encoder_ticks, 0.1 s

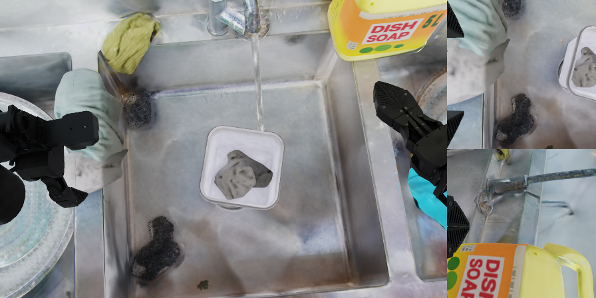R joints 25 -25 -28 -134 -30 36 29, 473 -310 395, 87 40 -29, 42 -91 0, 0. L joints -51 61 -58 -119 -8 53 -82, 412 227 288, 2 -18 -98, -100 -1 -2, 84. Camera 155 -10 1229, 28 -3 -96, -10 -100 0
2327,1762,1728,524,1708,2457,2377,0,1470,2740,1391,698,1958,2653,1116,84

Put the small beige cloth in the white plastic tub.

2327,1762,1728,524,1708,2457,2377,0,1496,2727,1384,728,1959,2635,1149,74
